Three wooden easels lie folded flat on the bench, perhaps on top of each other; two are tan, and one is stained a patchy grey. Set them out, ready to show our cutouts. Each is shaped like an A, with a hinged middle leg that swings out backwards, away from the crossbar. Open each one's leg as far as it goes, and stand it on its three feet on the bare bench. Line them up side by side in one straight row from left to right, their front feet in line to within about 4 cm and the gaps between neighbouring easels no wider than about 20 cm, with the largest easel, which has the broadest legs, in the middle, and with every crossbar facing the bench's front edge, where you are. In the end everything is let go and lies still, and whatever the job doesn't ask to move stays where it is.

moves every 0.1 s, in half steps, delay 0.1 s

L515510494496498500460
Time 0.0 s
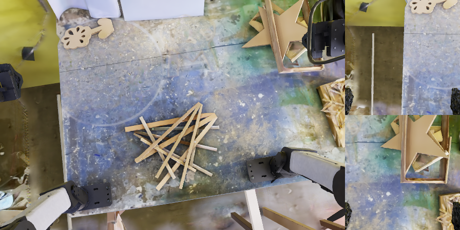C579 R585631319495590544599499514094 L408631293492589545599500516094

L531518488492498501460
L570540478484502504460
L603552466480508504478
L625562451481512506488
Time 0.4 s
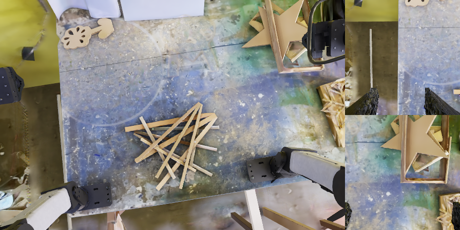C579 R585631319495590544599499514094 L413634293494591541599500514046

L628564445483512506500
L628568443485512506500
L629570447484510504500
L631570450484510504500
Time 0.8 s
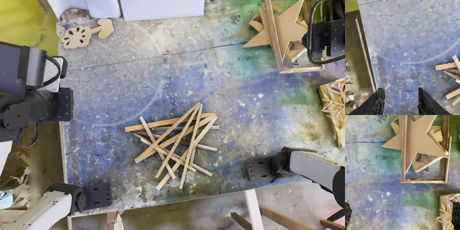C579 R585631319495590544599499514094 L441647285499596528600503493034

L633568452486510504500
L638572454485512506500
L640578454483512508500
L637582452483514510500
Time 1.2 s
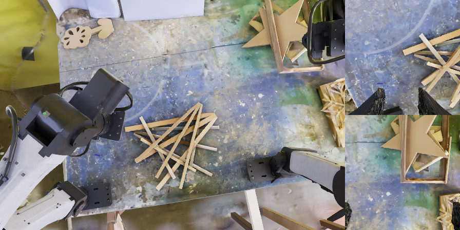C579 R585631319495590544599499514094 L466658276502598519597503477034

L637582450485516510500
L633590448485522510500
L631592447483526508500
L610594457485524506500
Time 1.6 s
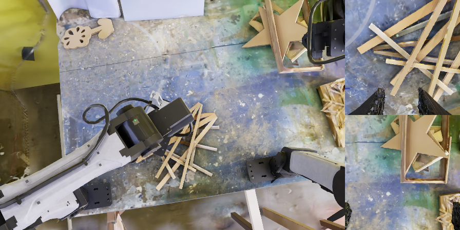C579 R585631319495590544599499514094 L489673267496599509592507461034

L593594465485522506500
L547572474489512507500
L514550480489508509500
L498520486493504507500
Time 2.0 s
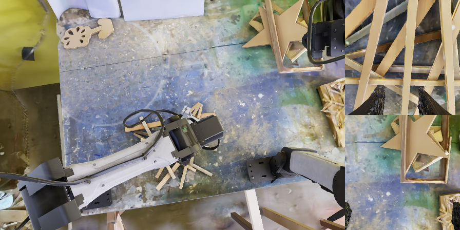C579 R585631319495590544599499514094 L501689262492600503587508451034

L490510487495502507500
L488508487495502509500
L486510485495502509500
L486510485493502509500
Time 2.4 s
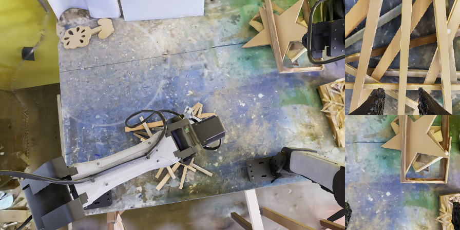C579 R585631319495590544599499514094 L502689262493600503587508451034

L486510485493502509500
L486508485495502509500
L486506487495502509500
L487502489497502506500
L485502494497500506500
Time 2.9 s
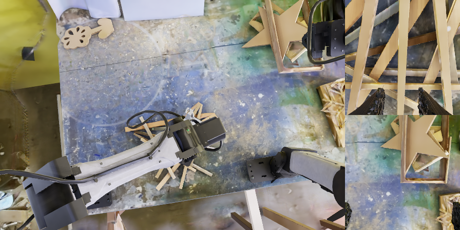C579 R585631319495590544599499514094 L502690261492600503586508450034

L489502495
L492502497
L494502499
L496502498
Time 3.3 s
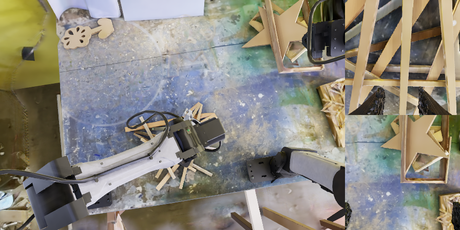C579 R585631319495590544599499514094 L501690261490599501586509450034

hold
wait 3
L511510505500502498500
L521522508502504496500
L521534508502504496500
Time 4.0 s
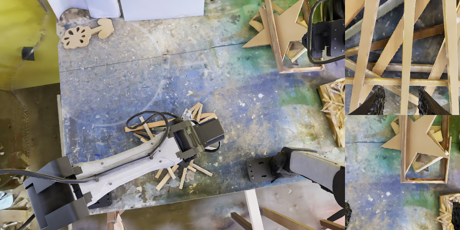C579 R585631319495590544599499514094 L500691260489599501586510450034

L521540510503504492500
L517536508503504492500
L515530508503502492500
L517522508503502492500
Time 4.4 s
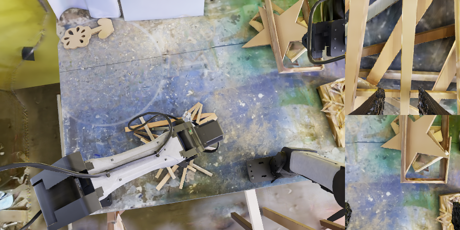C579 R585631319495590544599499514094 L500697260487599500585511449034

L515518508503502494500
L511512507
L509510505502502496500
L509506505
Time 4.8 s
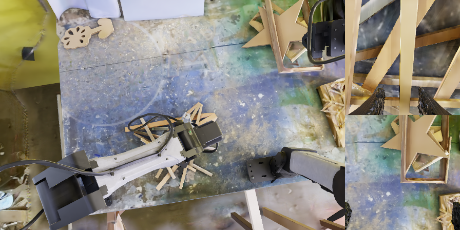C579 R585631319495590544599499514094 L499699260486599500585512449034

L513502507
L513502507
L513502507
L513502507
L513502507
L511502507
L509502507
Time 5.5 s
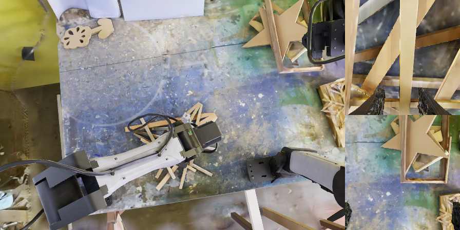C579 R585631319495590544599499514094 L500700260487599500585511449034

L507502505
L502502504
hold
hold
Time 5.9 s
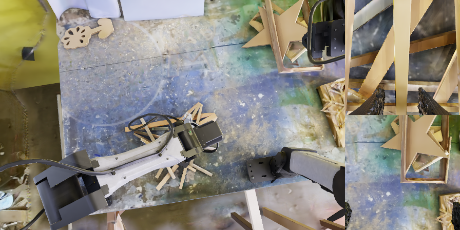C579 R585631319495590544599499514094 L501700260488599500585510448034

hold
hold
L500498500500500500466
L500498498500500500466
L500498500500500500487
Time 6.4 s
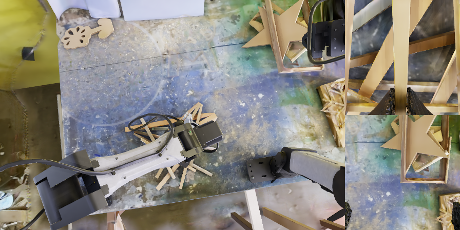C579 R585631319495590544599499514094 L501700260488599501585510448011

L500498500500500500492
L500498500500500500492
L500498500500500500492
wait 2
R480496504507494509460 L491488495496500504492
R463492508516490518460 L481476488495500509492
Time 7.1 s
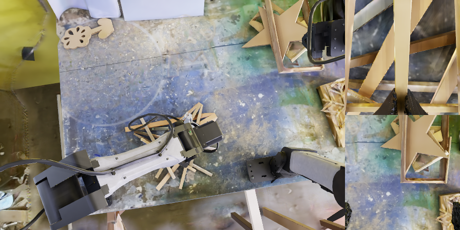C579 R585631319495590544599499514085 L501700260488599500585510448008

R429494498524480535460 L489444491492504503492
R403488483532472549476 L497414494492508497492
R384482469537464556486 L531388521496516464492
R375476466539462560500 L555372544501522436492
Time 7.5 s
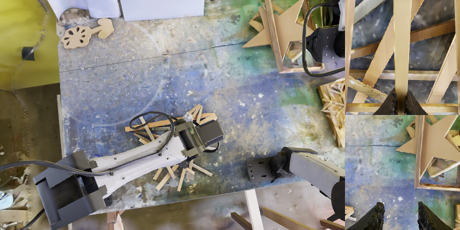C579 R578634317480585548597511521033 L501696259487599497583509446008

R375478464539460562500 L557368574508528411492
R377480464538460564500 L565370595518534395492
R381476464538460564500 L558386602525536390492
R385468463538458564500 L552398601530536392492
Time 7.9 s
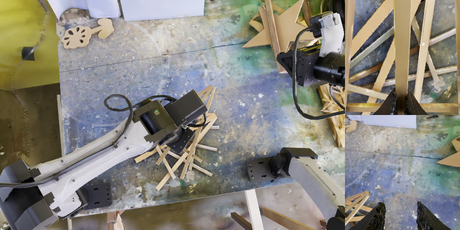C579 R562637310451569554587531539032 L505680271525597498577479439008

R391462460538458564500 L548400599535536389492
R396458456538456564500 L546390599541536386492
R402460451537456560500 L540382588547536386492
R409458448537454558500 L537370578553536385492
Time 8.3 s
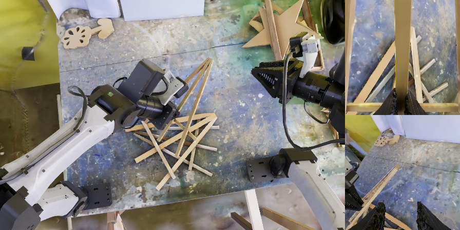C579 R547640303426545551568546557032 L505674286564577502557454432008

R420456449535456554500 L535368560558540391492
R428456450534456550500 L534364546564544396492
R435456447532458547500 L541376527570546405492
R443456444531460543500 L548398511569546417492
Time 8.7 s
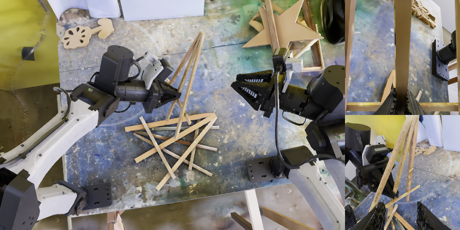C579 R537641297412524540547552571032 L506665296589545504530447421008

R453460441528462537500 L555422488561544433492
R461466440526464533500 L557428473556540441492
R472480449517472524500 L549446468542532459492
R479496456508478515500 L540468463527526473492
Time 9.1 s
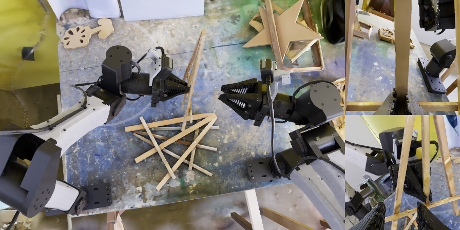C579 R528642290403504524523553582032 L514660298599513493498463407008

R488490469505486509500 L523474473516516482492
R493488479505490507500 L510476483513510486492
R498486484507492505500 L505478487509506489492
R498490486504492504500 L503480490509506491492
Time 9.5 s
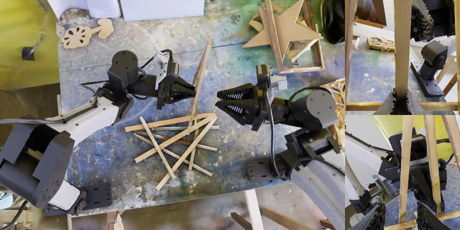C579 R526642287402500520516553583032 L518658295599507487490470405008

R498494486504492504500 L503484490507506493492
R499494488504494504500 L503486490505506493492
R499496490 L503488492505504495492
R499496492 L503490494
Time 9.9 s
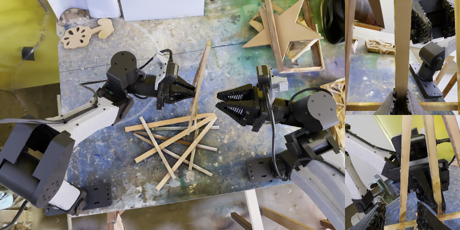C579 R526641286402498518514552584032 L518657294599505486488472405008

R499498494 L502494498
hold
hold
hold
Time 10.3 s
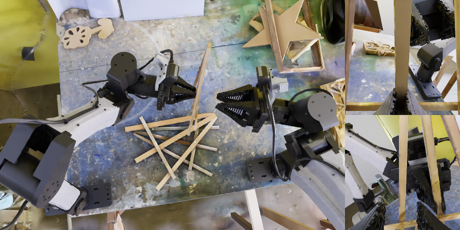C579 R526641285401498517513551585032 L518656294599504484486473405008

hold
R491494509504504502500
R482486518508508503500
R460484523508508503500
R445488533506512503500
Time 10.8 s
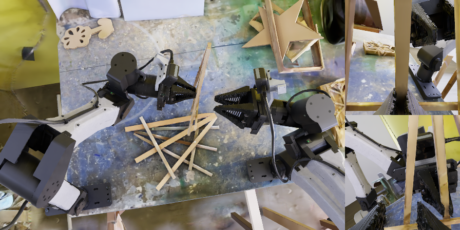C579 R524641284401497514510550586032 L518656294599504484486473405008

R437486533504510502500
R441476533508512503500
R457466529513512505500
R469468524511510505500
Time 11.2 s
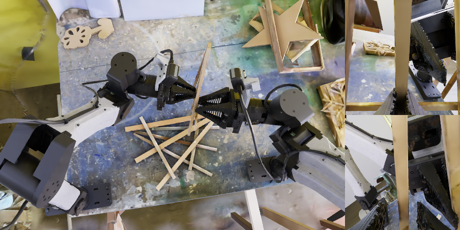C579 R514646284401502510510556582032 L518656294599504484486473405008

R485466524513510505500
R491466525513510505500
R495466525513510505500
R497468523513508505500
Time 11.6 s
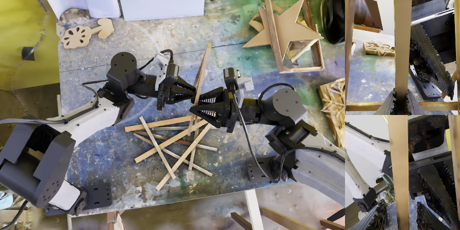C579 R511646284401502511510556582032 L518656294599504484486473405008

R496468521513508505500
R496468521513508505500
R498472516511506505500
R499484512506504503500
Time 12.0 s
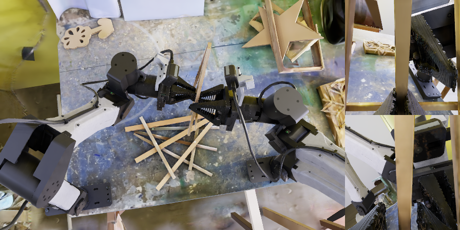C579 R511643286401500513511554584032 L518656293599504484486473405008

R501496508502504500468
R500500504502502500468
R500498500500500500488
R500496498502498500493
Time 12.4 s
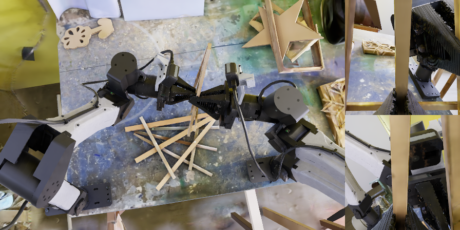C579 R511643287401500515512552584008 L518656293599504484485473405008

R500496498502498500493
R500496496502498500493
R500496496
R500496498
R509526487492492483493 L483528490492504517492
R520556478484486464493 L465556478486510534492
R538556467478482452493 L442546467485516548492
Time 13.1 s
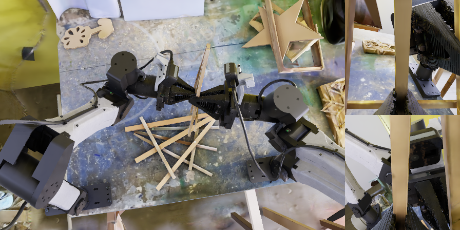C579 R511643287401501514513552585008 L518656293599505484485473405008

R554552462477480444493 L422532457484522554492
R560534463479480444492 L415510466489522558492
R562522465482480446492 L408494474493520561492
R546504481489486461492 L419482495500516552492
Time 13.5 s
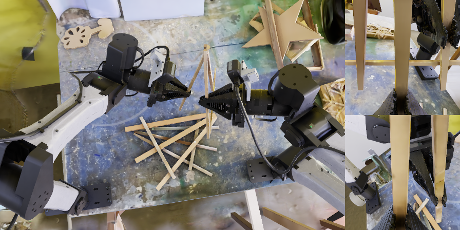C579 R517644286403523508519551584008 L513657294596519480485473405008

R530490497497492474492 L431474514505510546492
R518504496494496485492 L443492509500508538492
R513522492489498489492 L457516497491506527492
R510540485481498490492 L468542482482502518492
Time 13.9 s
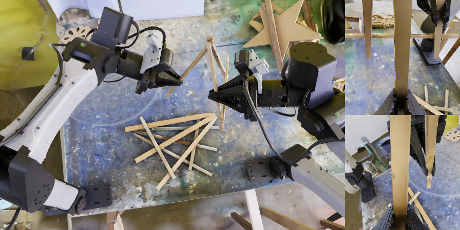C579 R521637287406535507522543588008 L506648298590538480486482403008

R509538487479500492492 L480540486481502510492
R505528491483500494492 L487532491483502506492
R505526493485500496492 L489528493484502504492
R504520496488500497492 L491522495486500504492
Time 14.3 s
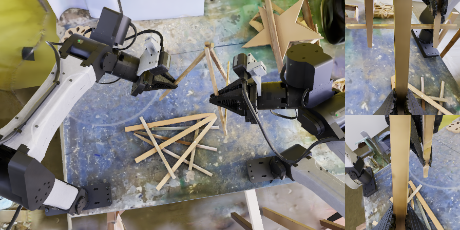C579 R522639286408538504523546586008 L504651297588542478486478403008

R504512498492500501492 L496512498492500501492
R502508498 L496506498494500501492
R502506498 L496506498
R502504498 L496504498
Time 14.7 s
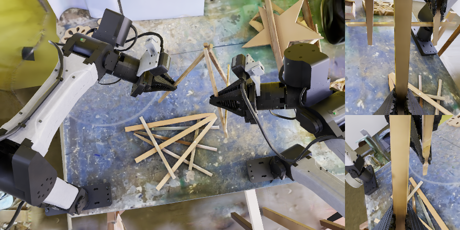C579 R522641286408539503524548584008 L503653296588542476486476404008

L496502498
L496502498
L496500498496498500526
L496502500496498500526
L498500500498498500520
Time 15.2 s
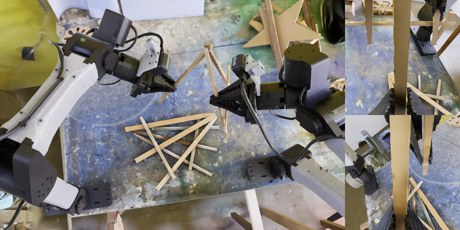C579 R523641286408539504524548584008 L503653296587542476486474404023

R497502492 L504498498
R497504492 L508498497
R497502494 L508498497
R498500496500500500492 L495496491498504500500
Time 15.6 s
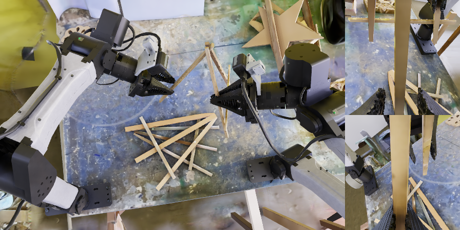C579 R523642286408539504524549584008 L502653297587543477487473404033

L482492484494504501500
R501500510504508498492 L460482489492504503500
R504500520505514495492 L443470499494504503500
R517510542509536491492 L431468514491496509500
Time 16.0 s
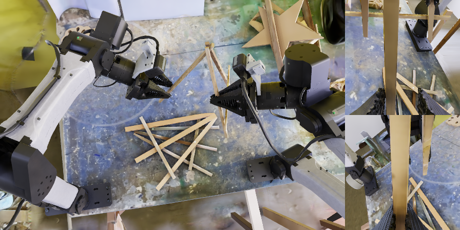C579 R523642286408539504524550583008 L500654295586543474486470405033

R530518565512558484492 L431474512488490516500
R550524585516582484492 L441504499481484530500
R564520601520600484492 L453528493478478539500
R577522608523610487492 L457552477473474547500
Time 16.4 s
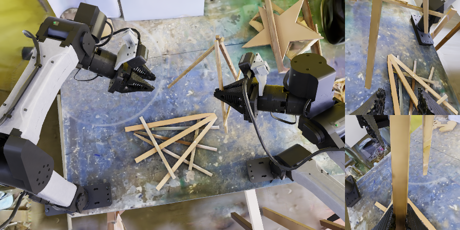C579 R527645292414543527546543578008 L489652298584549477495464407033

R585518609525614489492 L453564461468470552500
R591510608527616493492 L450568449470468554500
R597496604530618495492 L450566447474468551500
R588498598532614502492 L450568447476468551500
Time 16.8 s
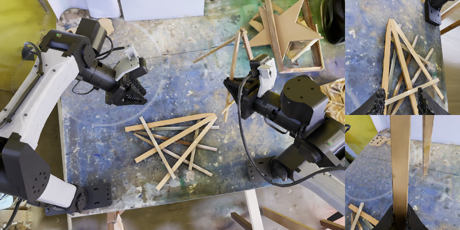C579 R534651301434545560575534557008 L483664292574563475514449415033

R580506595535608508492 L452570451476468551500
R566538579529590509492 L458568453478470549500
R553564560521572508492 L462564452479474547500
R542556535514548502492 L471544459484482534500
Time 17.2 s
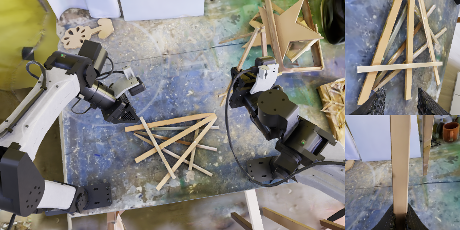C579 R542661312470539587594526521008 L475678281558576470542441432033

R530542517508530497492 L480526466489488523500
R522504514510520501492 L490506483498492514500
R515492510510516501492 L497494492503496508500
R515490510508514499492 L500488500508498503500
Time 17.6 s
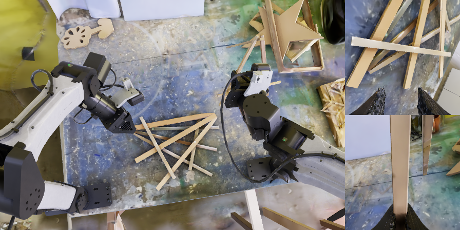C579 R544670314479539590596525511008 L472685275550579465553440440033

R515490508508514497492 L500486502508498503500
R515494508506512497492 L500486500508500501500
R515494508505512495492 L500486500508500501500
R515496506504512496492 L500488500506500501500
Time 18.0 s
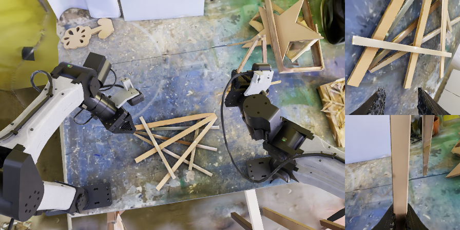C579 R545669314481538591596525510008 L471684275550580467554441440033

R513496505504510498492 L500494500
R508496503502506500492
R504496502
hold
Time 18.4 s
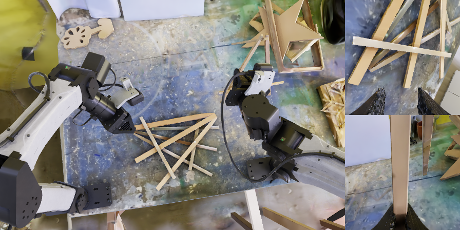C579 R546669315485537592597524506008 L471683275550581469554443439033

hold
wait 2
R495500505
R493502509500498504492
R491502511
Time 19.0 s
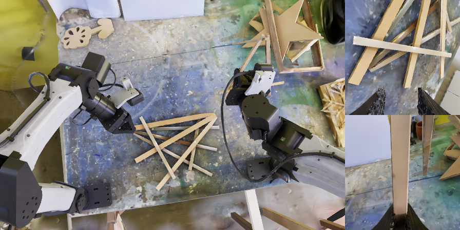C579 R546669315486536592597524506008 L471683275550581469555443439033

R491506507500496504492
R494512503
R496514502
R498520500
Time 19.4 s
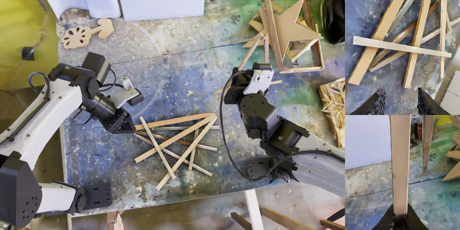C579 R545669316485535592597525506008 L471683275550581469555443439033

R498524500
R498522500
R500522498
R500520496496498500492
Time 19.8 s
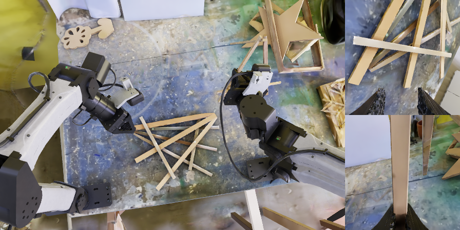C579 R545672316485535592597525506008 L471683275550581469555443439033

R499520494
R499522494
R501524492
R503526492496498496492
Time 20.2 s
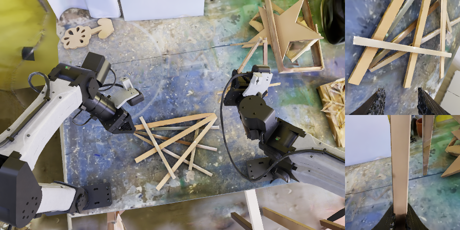C579 R546673316485536592597526505008 L471683275550581469555443439033

R503524490496496496492
R501520492496496496492
R499516494
R497510494
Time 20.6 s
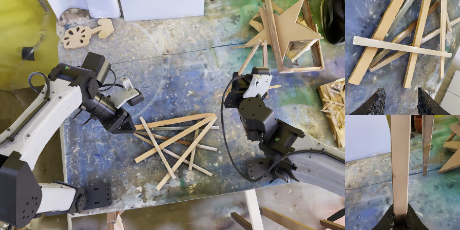C579 R547676315486537592597525505009 L471683275550581469555443439033

R495510495
R495510495498496498526
R495510495498496498526
R498508496498498498520
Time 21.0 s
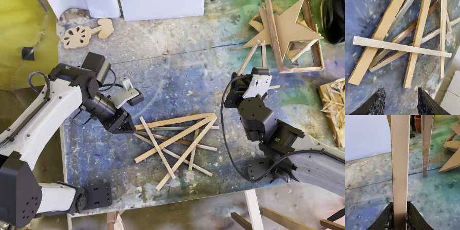C579 R547676315486537592597524505023 L471683275550581469555443439033

R498508498
R498506498
R498504498
hold
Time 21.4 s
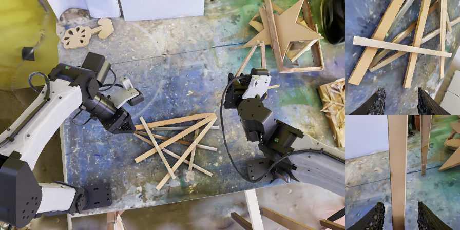C579 R547677314486538591597524506033 L471683275550581469555443439033

hold
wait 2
R514512484493504495500 L509506493494496515500
R531522468488508487500 L517512488489492527500
R533514442485506490500 L543518473486492550500
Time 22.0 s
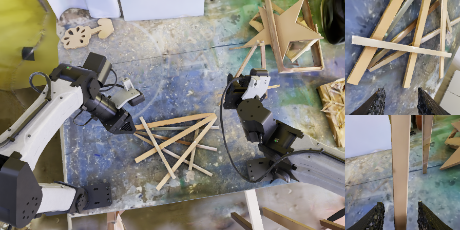C579 R546677314485538591597524506033 L472683275549581468555443439033

R536502425485506494500 L563522469488490568500
R517504423473500511512 L583524450495488579500
R502508431459496525512 L585524436504486582500
R484510451448496536506 L576524427513484579500
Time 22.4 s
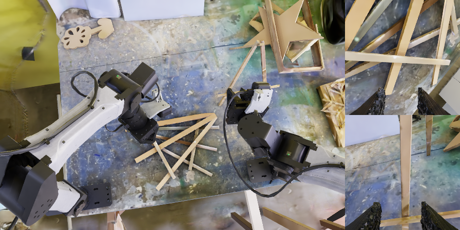C579 R546677303479544587596527510039 L484686268526589462565455439033

R463508460439492545500 L570524427523482574500
R467502480452496536500 L556532445527484557500
R477492497469502528500 L548538460529488543500
R486490500482500514500 L518534484522490530500
